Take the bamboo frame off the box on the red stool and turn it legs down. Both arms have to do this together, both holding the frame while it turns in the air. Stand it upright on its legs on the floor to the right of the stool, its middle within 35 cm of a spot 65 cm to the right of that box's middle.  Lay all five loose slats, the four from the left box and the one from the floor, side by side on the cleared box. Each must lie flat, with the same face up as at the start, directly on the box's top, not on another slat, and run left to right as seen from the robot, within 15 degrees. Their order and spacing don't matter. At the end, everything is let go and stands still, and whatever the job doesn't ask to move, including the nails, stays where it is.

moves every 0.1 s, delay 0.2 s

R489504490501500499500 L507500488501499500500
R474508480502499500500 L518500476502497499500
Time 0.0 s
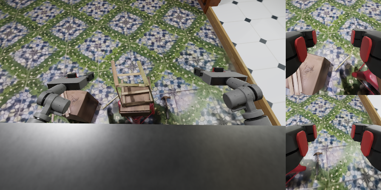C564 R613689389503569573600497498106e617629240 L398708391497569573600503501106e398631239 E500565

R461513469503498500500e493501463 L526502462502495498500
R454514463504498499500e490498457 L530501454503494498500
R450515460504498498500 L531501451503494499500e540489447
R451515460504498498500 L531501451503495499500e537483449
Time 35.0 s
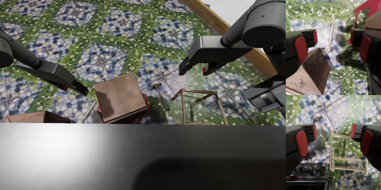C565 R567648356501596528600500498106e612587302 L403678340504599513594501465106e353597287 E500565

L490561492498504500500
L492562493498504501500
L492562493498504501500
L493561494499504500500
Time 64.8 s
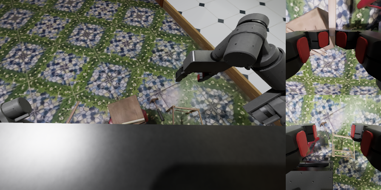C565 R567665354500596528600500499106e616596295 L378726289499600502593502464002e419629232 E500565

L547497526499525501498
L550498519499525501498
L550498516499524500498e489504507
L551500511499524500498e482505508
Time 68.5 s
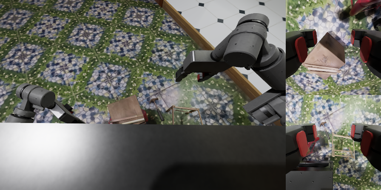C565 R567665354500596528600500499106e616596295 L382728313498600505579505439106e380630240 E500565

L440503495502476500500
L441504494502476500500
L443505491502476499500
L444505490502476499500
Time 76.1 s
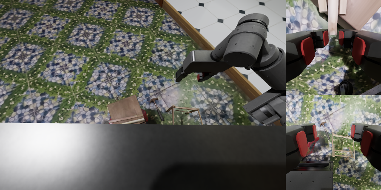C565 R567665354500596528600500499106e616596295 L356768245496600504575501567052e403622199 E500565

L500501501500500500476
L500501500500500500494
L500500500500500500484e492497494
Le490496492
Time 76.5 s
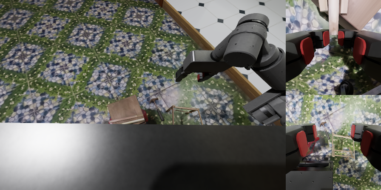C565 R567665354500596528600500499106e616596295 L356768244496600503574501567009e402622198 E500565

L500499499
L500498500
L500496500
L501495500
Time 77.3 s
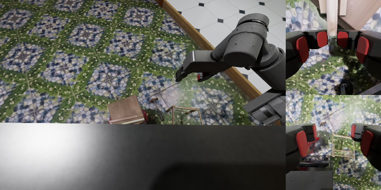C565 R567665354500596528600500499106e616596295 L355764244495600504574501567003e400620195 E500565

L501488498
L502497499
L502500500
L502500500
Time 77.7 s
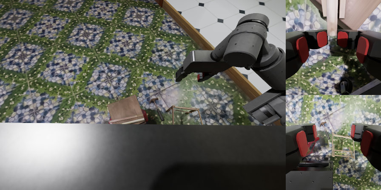C565 R567665354500596528600500499106e616596295 L355759245495600504575501566003e399618191 E500565

L502500500
L502500500
hold
hold
hold
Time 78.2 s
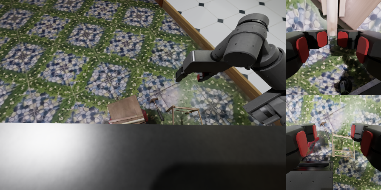C565 R567665354500596528600500499106e616596295 L355759244495600503574501567003e398618191 E500565

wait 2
L505486505500503500498
L511472510500507500498
L518459516500511500498
L522451519499513500498
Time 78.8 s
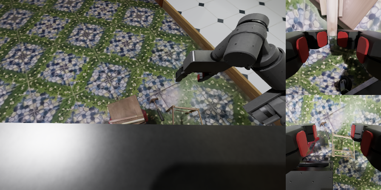C565 R567665354500596528600500499106e616596295 L358754247496600504577500563003e401618191 E500565

L527454528499517500498e558506538
L530460533499520501498e593503577
L540469542499521499498
L540477549500522499498
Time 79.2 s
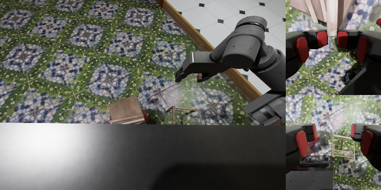C565 R566666355500596528600500499106e617596294 L367737255496600502591503542003e411619198 E500565

R501503501 L535484546499524500498e486500510
R500506500 L533488544499524501498e479508511
R500507500 L533491542499524501498
R500506499 L533491541499524501498
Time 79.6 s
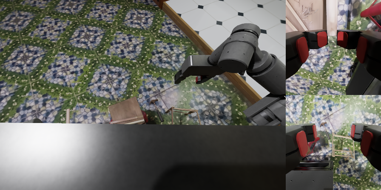C564 R566670356500596528600500499106e617598295 L384735277498600503599502510003e419624213 E500565

R500504500 L531492539499524501498e474512524
R500502500 L531493536499524501498e466512524
L529495530499524501498
L530495529499524500498
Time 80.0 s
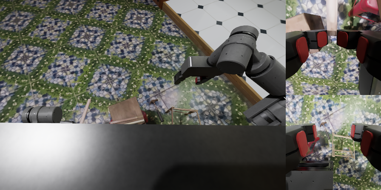C564 R566671356500596528600500499106e617599294 L397732293497600502597504475003e411629223 E500565

L530496526499524500498e479504530
L530497525499524500498e477503531
L528499520499524501498
L528499520500524501498
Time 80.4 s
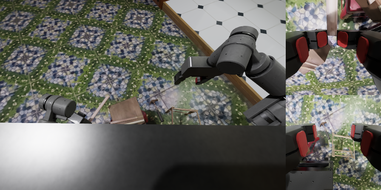C564 R566672356500596528600500499106e617599294 L410731304498600501582502443003e404631235 E500565

L528499518499524500498
L528500516499524500498e489497531
L528500516500524500498e489495531
L527500515499524500498
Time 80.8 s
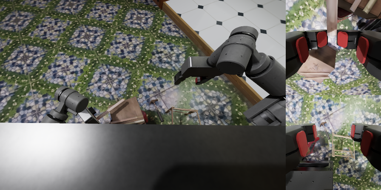C564 R566672356500596528600500499106e617599294 L423731311498600501558502418003e402631247 E500565

L529506517499523500498
L529512519500522500498
L522521515500515500498
L514527512500507500498e501492520
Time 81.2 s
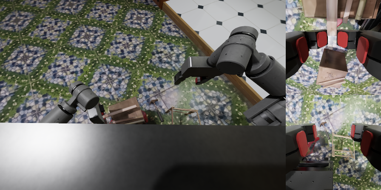C564 R566672356500596528600500499106e617599294 L434734318497600500527501404003e400629258 E500565

L506519506e497495514
L501508503
L500503500
hold
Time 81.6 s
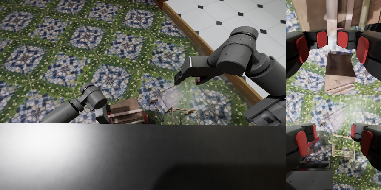C564 R566672356500596528600500499106e617599294 L438742321498600500521501402003e401627264 E500565

hold
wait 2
L499497500500500500518
L500494500500500500518
L500493500500500500537
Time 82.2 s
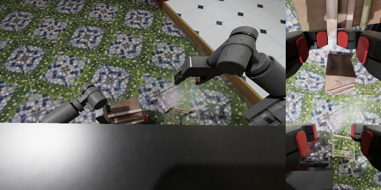C564 R566672356500596528600500499106e617599294 L438742321498600500521501402003e401627264 E500565

L500492499500500500515
L500490500500500500525
L500488500500500500521e494497507
L500486499500500500530e493497507
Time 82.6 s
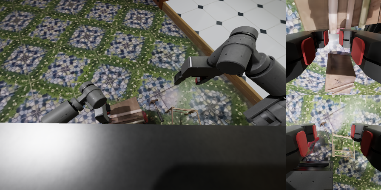C564 R566672356500596528600500499106e617599294 L438739321498600500521501402057e400627264 E500565

L499484500500500500525
L478490499500493500529
L457498498501486500519
L442502497501481500506
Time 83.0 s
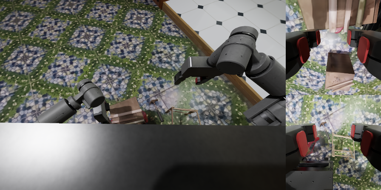C564 R566672356500596528600500499106e617599294 L437733321500600501524501403101e396627263 E500565

L436502495501479500500
L435501496502478500500
L435502496502479500500
L436502496502479500500
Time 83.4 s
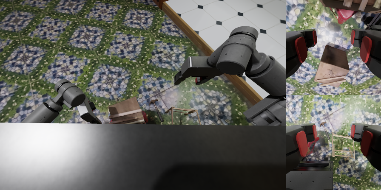C564 R566672356500596528600500499106e617599294 L409734320498600503552503415106e384628255 E500565

L436502496502478500500
L436502494501478499500
L436502494502478499500
L437503493502477499500
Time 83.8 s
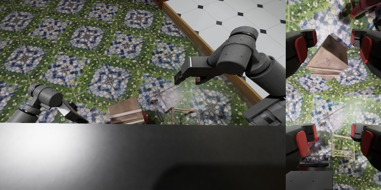C564 R566672356500596528600500499106e617599294 L382734319497600505576505435106e375627246 E500565

L438504490502477499500
L438503489502476500500
L439504486502476500500
L441505484502476499500e486492488
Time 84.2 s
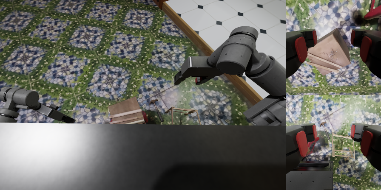C564 R566672356500596528600500499106e617599294 L356735315496600507593506465106e368624239 E500565

L442505482502475499500e486492490
L445505480502475499500
L447506478502476499500
L450506476502476500500
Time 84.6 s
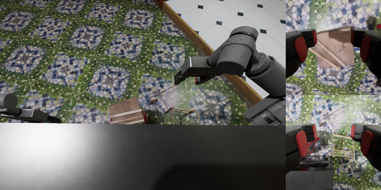C564 R566672356500596528600500499106e617599294 L331738308495599509600505501106e363622235 E500565

L452507474502475500500
L454508472502475499500
L454507472502475499500
L453509473503476500500
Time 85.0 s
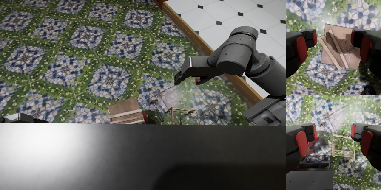C564 R566672356500596528600500499106e617599294 L311741296492599509593504536106e361620233 E500565

L452511474503476500500
L455520478502479499500
L457527484502483500500
L464529491501487500500
